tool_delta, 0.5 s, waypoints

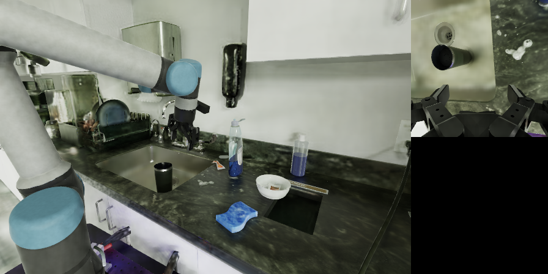R -94 237 730, -17 95 26, 72 29 -62, 85. Camera 410, 0 28 96, 100 1 0

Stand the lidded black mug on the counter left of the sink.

R526488613527516440500
